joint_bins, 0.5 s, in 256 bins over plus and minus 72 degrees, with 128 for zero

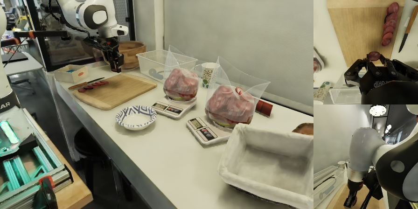R joints 25 17 -4 -136 8 163 10, 508 193 106, 12 9 -99, -5 100 8, 47. Camera 1 -667 416, 59 66 -47, 73 -68 -3

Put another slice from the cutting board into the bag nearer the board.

128 128 128 128 128 128 128 19
